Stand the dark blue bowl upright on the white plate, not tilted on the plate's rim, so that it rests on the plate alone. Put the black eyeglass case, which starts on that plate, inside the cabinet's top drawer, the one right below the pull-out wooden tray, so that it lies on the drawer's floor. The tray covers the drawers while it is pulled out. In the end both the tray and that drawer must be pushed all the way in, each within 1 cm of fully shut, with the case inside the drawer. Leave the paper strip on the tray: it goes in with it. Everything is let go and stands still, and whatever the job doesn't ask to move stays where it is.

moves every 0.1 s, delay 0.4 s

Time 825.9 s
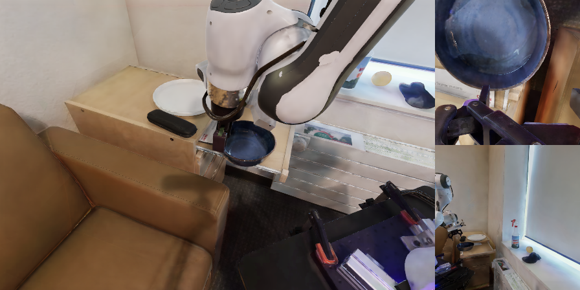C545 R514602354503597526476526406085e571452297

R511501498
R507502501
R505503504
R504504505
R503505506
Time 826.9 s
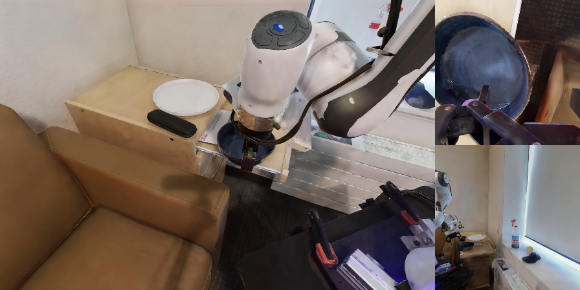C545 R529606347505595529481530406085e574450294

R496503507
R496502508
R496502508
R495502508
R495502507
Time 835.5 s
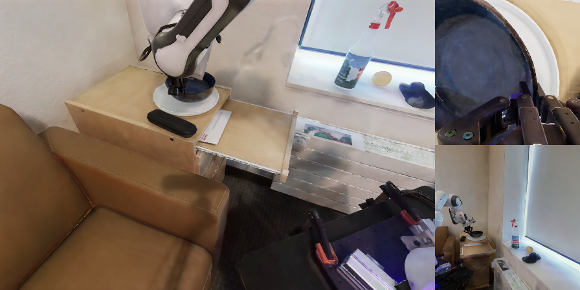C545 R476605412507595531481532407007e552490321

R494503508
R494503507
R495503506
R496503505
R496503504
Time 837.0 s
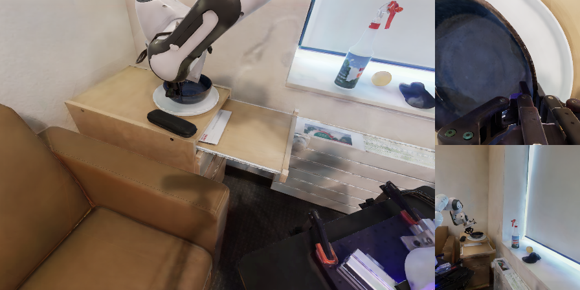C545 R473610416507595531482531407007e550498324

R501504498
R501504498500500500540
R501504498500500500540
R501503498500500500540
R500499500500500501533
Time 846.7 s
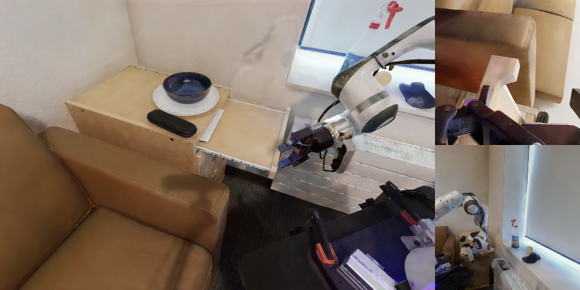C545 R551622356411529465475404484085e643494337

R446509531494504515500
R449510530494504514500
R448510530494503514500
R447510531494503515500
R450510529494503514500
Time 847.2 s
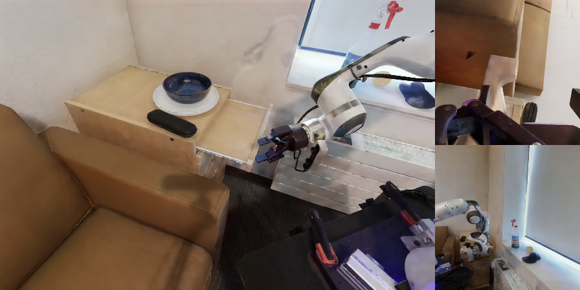C545 R535622363407512464493401487085e640510342

R449511529494503512500
R452511528494503510500e454545507
R456511526494503508500e453537506
R468511520495502505500
R473511516496502502500
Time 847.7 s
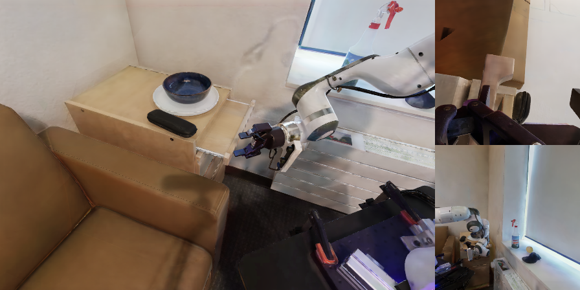C545 R519622369407495463510401488085e633526346

R478510514496502500500
R481508513495502500500e471508503
R482507512495502500500e471506503
R483508510496502499500
R484509508497501499500
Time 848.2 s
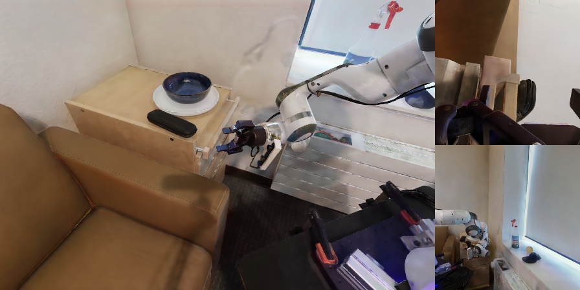C545 R506623375408487464518402490085e622535347

R486508507497501499500
R487508507496501499500e475502502
R488508507496501499500e474502501
R490510505496501498500
R491509503498501498500
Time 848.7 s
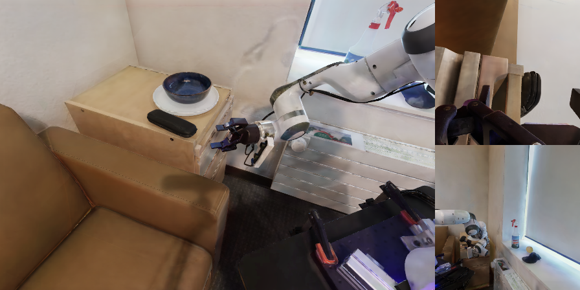C545 R501622378407485465519402490085e615536348

R494507503498501498500
R497507502
R497507502498501498500
R497507502498501498500
R497506501
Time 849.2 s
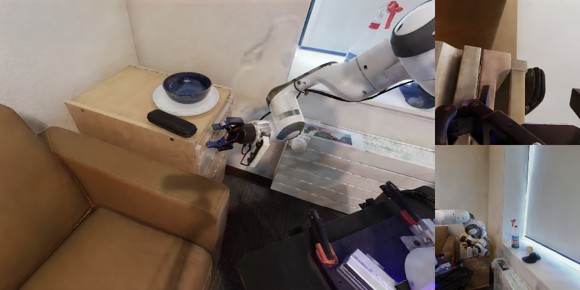C545 R498622379407484466520402492085e611536348

R497504500
R497502500
R498500500
R498500500
R498500500
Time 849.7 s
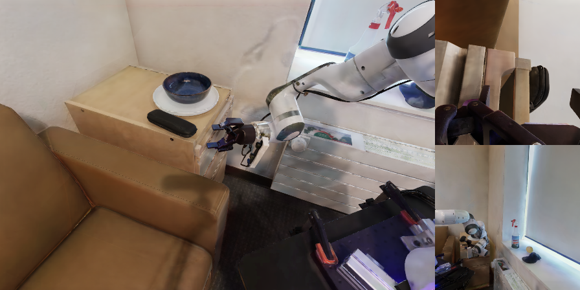C545 R498624380407485467519402493085e610537349

R498500500
R498500500
R498500500
R498500500
R498500500
hold
R507505497
R516510493
R518520492
R520529492
R516532493e492524494
R512532496e487529493
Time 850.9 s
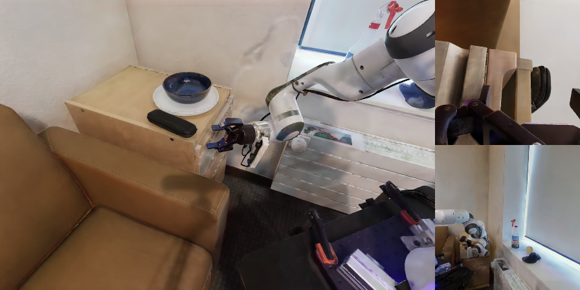C545 R498624380407486466518402493085e609537349

R506524498502500503500
R501516500503499503500
R500508501503499503500
R502505503502500503500
R504504503501500503500e491507498
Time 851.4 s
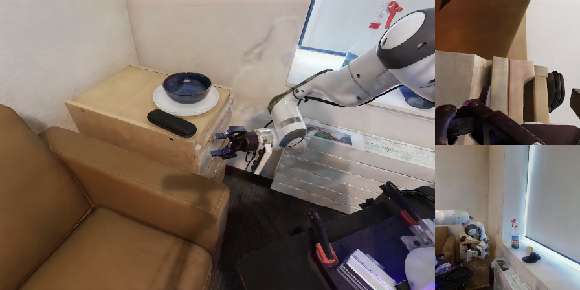C545 R502632378406487467515401495085e607540348

R505504502e491506498
R505505500
R505504499
R505503499
R506503500
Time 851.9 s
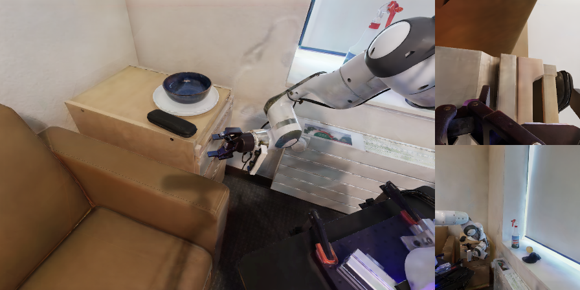C545 R499634379407486467516401495085e603542347

R506503500e495502499
R506503500e493502499
R505504499
R505503499
R507502499
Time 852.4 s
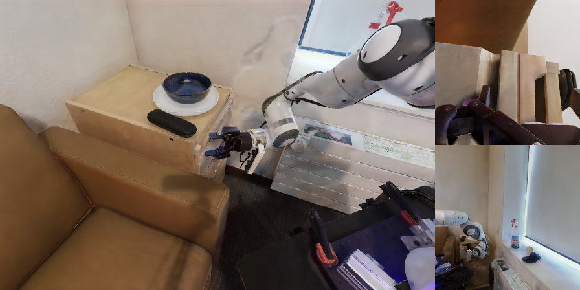C545 R496633380407486467517402494085e599543347

R507500500
R507497500
R507493500
R507488500e498483504
R507482500e498477506
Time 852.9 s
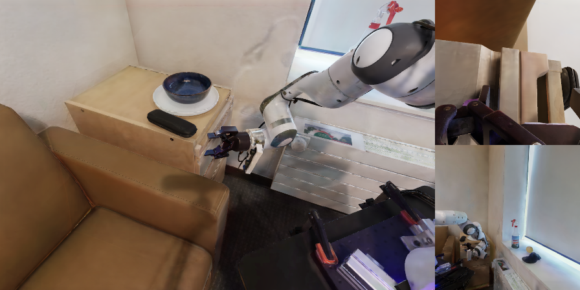C545 R495633380407486467517402495085e596543346

R506484499
R506487497
R506490497
R506489497
R506489497
R506489497
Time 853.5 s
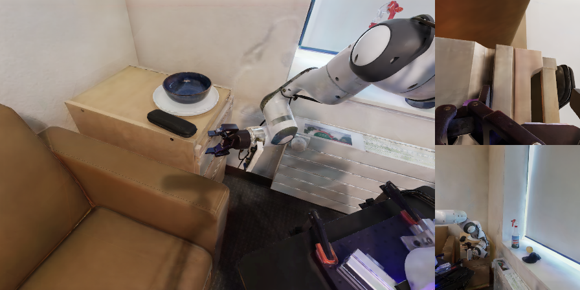C545 R495632381407486466516401495085e595541347

R506489497
R506489497
R506489497
R506489498
R504489499
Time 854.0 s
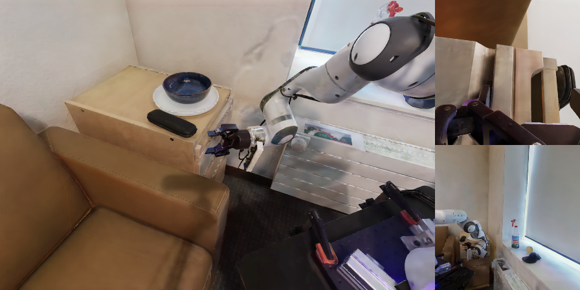C545 R495632381407487466516401494085e594540347

R502489499
R500489500
R499490500
R498490500
R498490500
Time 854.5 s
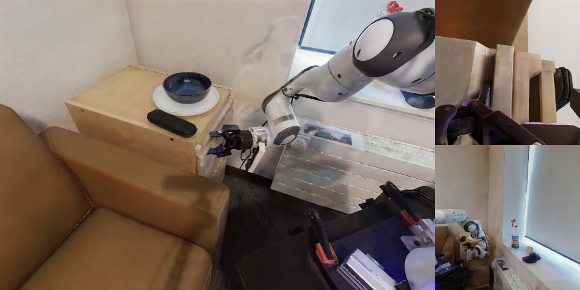C545 R497632380406487467516401493085e596538347

R499490500
R499490500
R499490500
R499490500
R499490500
R502490499
R506490498
R516490494
R525490490
R536490486
R545490482
R539490485
R541489484
R541489483e515480503
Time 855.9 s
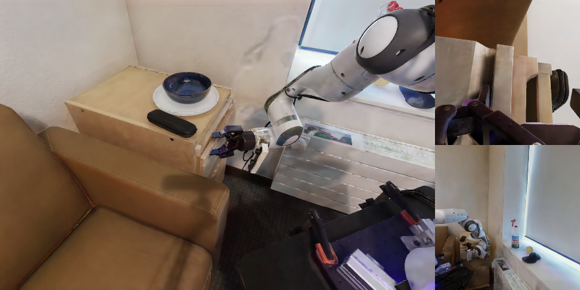C545 R500632379406487467516401493086e598537348

R536489485e512482503
R539489484
R541489483
R537489485
R541489483
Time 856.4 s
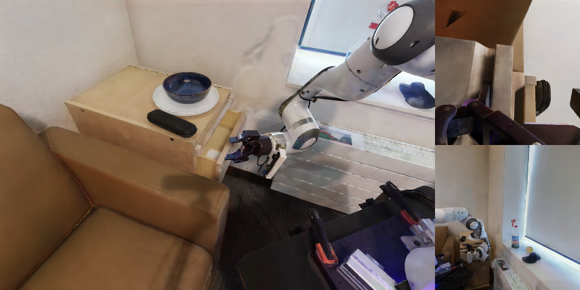C545 R515632373406487467516402494086e604532349

R543489482
R538489484
R541490483
R541491483
R535492485
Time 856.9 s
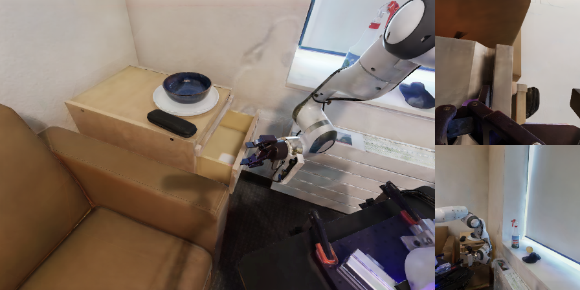C545 R528632369406487468516401494086e610528350

R532495486
R527498488
R524501489501498502500
R521502490501497501500
R517503491501497501500
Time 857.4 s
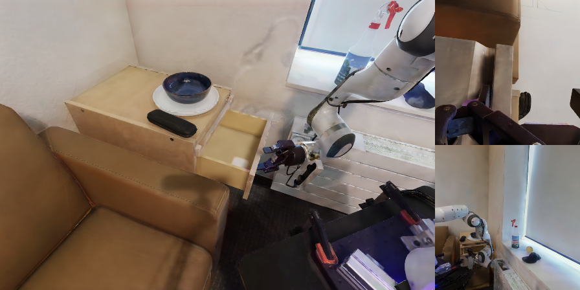C545 R541632364406487468516402494086e615526350

R515504492501497501500
R514506492501497501500
R515507492501497501500
R516508492
R516510492
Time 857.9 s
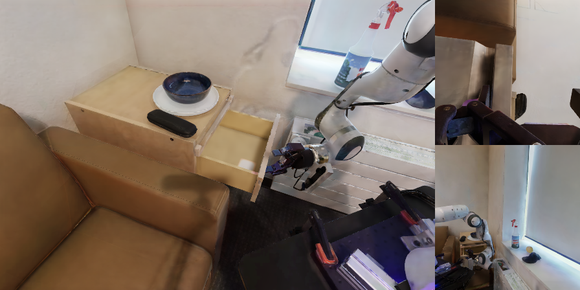C545 R547632361406486469517402494086e618526349

R515510492
R512510493
R510510494
R508510495
R508510495
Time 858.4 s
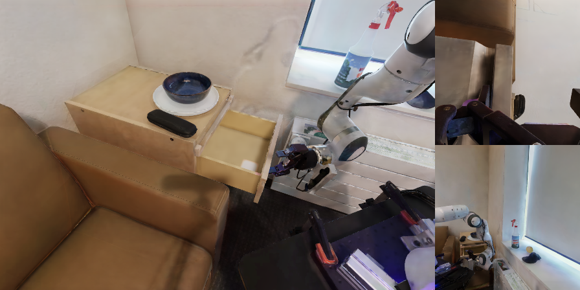C545 R550632360406485468518402494086e619526349

R507510495
R505510496
R502510497
R500510498
R499510498
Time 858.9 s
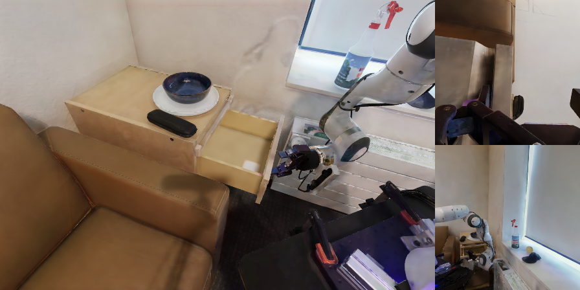C545 R552632360407485468518402493086e620526349

R498510498
R498510498500500497500
R498510499500500497500
R498510499500500497500
R498510499500500497500
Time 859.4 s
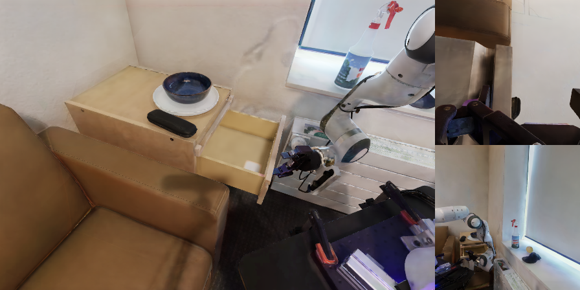C545 R553632359407483467521402494085e621528349

R498510499500500497500
R498510499500500497500
R498509501501500497500
R498508502501500497500
R499507503501501497500
R500505503
R500503503
R500502503
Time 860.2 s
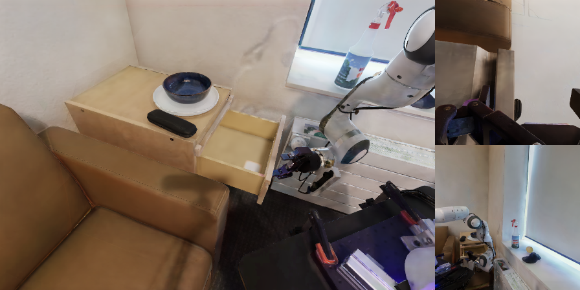C545 R553633358408483466520402494085e621529349

R500502503
R500502503
R500502503
R500502503
R500502503
R500502503
R500502503
R500502502
R500502502
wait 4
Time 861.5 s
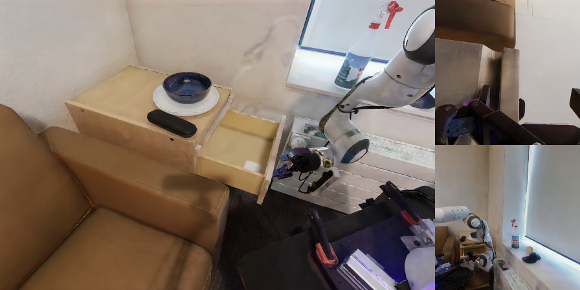C545 R553634359407485466519402493085e620529349

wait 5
R503502498
R508502496
R517502493
R527501489
R534497485
R536490481
R524464482499499504500
R513440483500497505500
R494424488504494500500
R491431488504493500500
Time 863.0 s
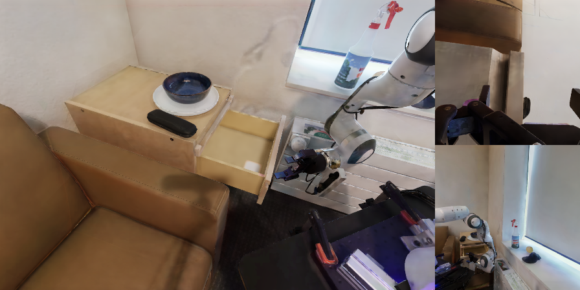C545 R560637359406490468514401492085e622527348

R480431490507491494500
R470444490509490489500
R461453491511490485500
R455461494513490482500
R453466495513491482500
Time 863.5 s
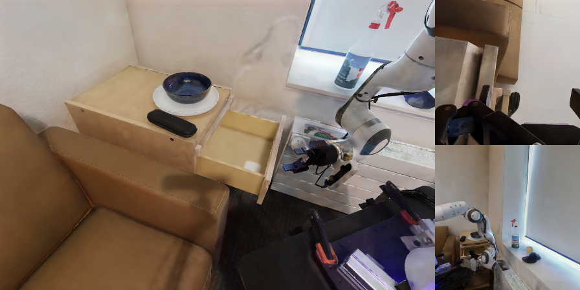C545 R563626361405493468511401489085e622515348

R454469496513491481500e461431472
R456471496512492481500
R458472497511493481500
R459473498511493481500
R459474498511493481500
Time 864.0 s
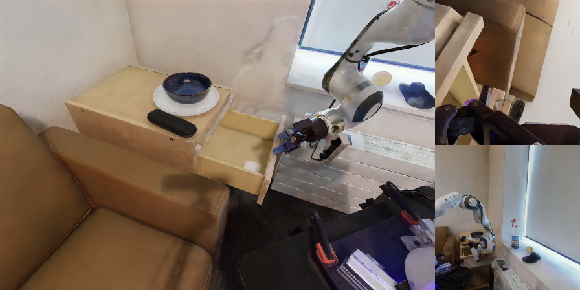C545 R550617365411522460490405470085e608491344

R459476498511493481500
R459477498511493481500
R460479497511493480500
R463481497511492479500
R465483497511491479500
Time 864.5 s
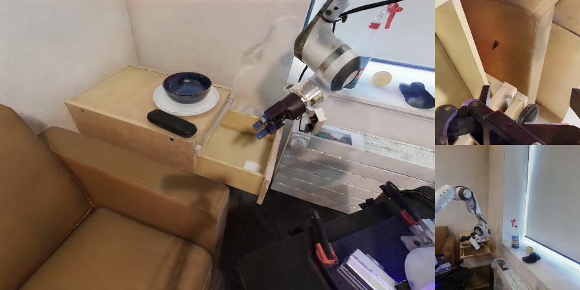C545 R533611372424552461470419450085e593474334

R465484498511490478500
R466485501511491478500
R466487505511491478500
R466489507511492478500
R466491509511492477500
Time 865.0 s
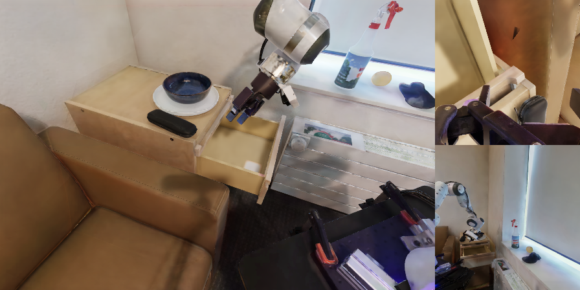C545 R517606377443577470455440434085e580465323

R467492510511492477500
R466497513511493477500
R465503516511493477500
R476510513508495481500
R477518513505496483500
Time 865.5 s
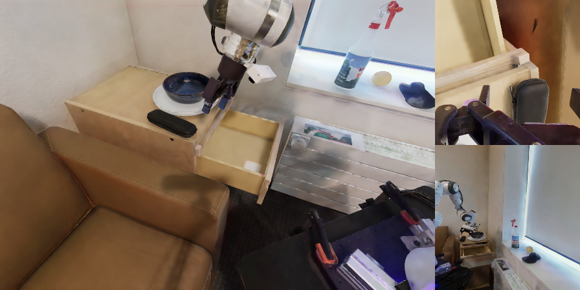C545 R501599381468593482449467420085e569463313

R481523514503497484500
R483523515502497485500
R485523514501497485500
R492520510500498487500
R496520508499499489500
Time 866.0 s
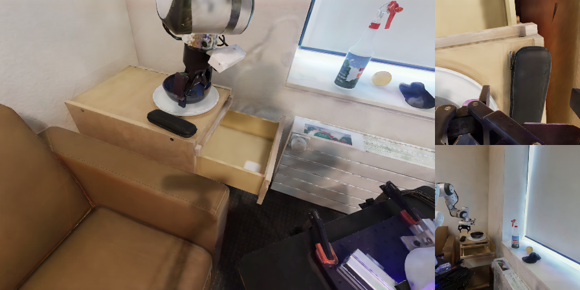C545 R485595386485599497450490414085e557468308

R500519507499500490500
R503518506498500491500
R505518504498500491500
R506517503497500491500
R506517502497500491500
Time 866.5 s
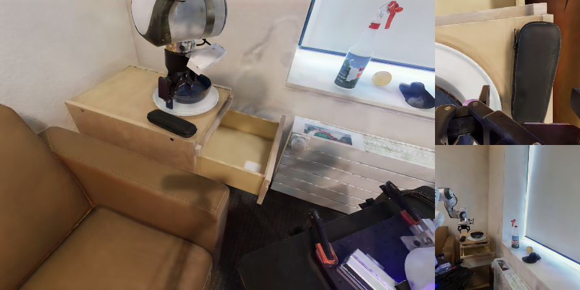C545 R476599390492600501452497412085e550477308

R507516502497500491500
R508516502498500491500
R511514501498500492500
R513513500497500492500
R515512499497500492500
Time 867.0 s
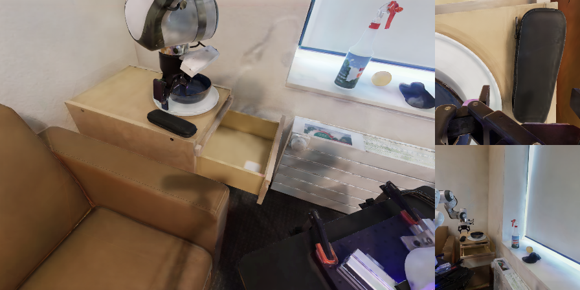C545 R472601391493600502452498412085e547482310

R515511498497500492500
R516511498497500492500
R516511497497500492500
R514510498497501493500
R510507498498501495500
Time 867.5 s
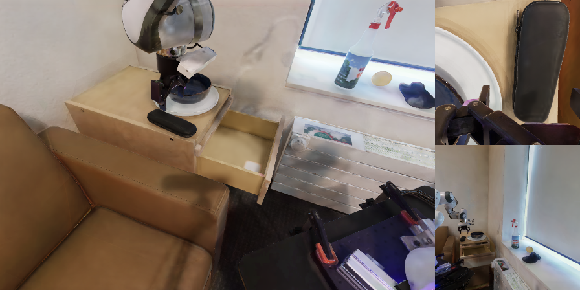C545 R471602392493600502452499412085e546484310

R506504499498500497500
R502501499
hold
R499499499
R499499498
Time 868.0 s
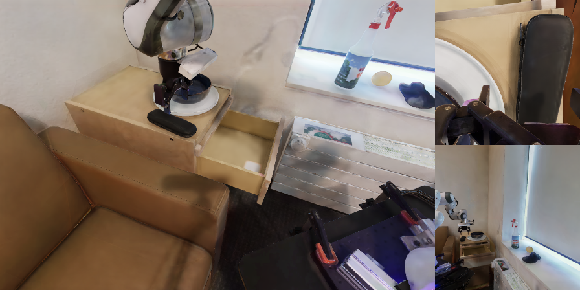C545 R474605392500600500452500412085e546486311

R499500498
R499500498
R499500498
hold
hold
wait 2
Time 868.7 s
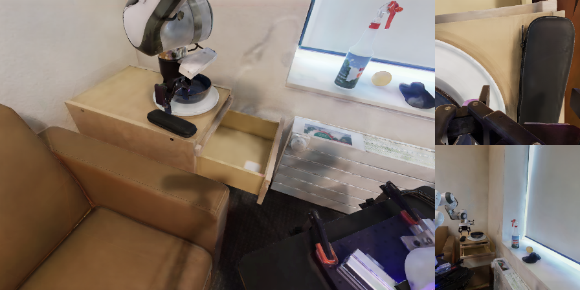C545 R475605392501600500452500412085e546486311

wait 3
R491503492500502500500
R481507485500503500500
R481517485501503500500
R485525490
R491524497
R495524503
R495521506502502501500
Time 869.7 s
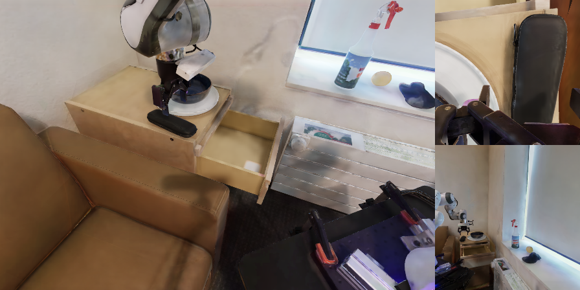C545 R472606389500600499451499413085e545487311

R494515506502502502500
R494514506502502502500
R493513506502502502500
R493514506502502502500
R493511506502502503500
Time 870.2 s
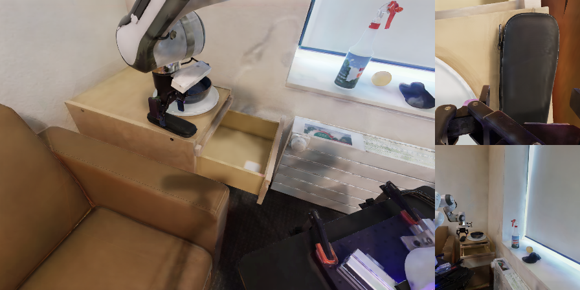C545 R471613386502600498451499413085e543491311

R493512505502502503500
R493512505502502503500
R493513504501502503500
R493513504501502503500
R493510504501502503500
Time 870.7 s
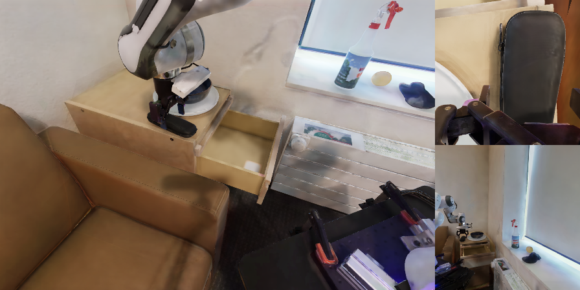C545 R471616387503600498451500413085e542493311

R493507504501502503500
R492505504501502503500
R492504504501502503500
R492504504501502503460
R494504503501501502460
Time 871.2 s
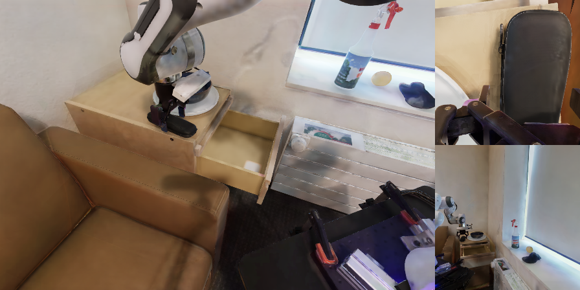C545 R471619387503600498451500413085e542495312

R496504501501501502460
R498502501501501501460
R499500500500500500460
R500500500500500500460
R500501500500500500460
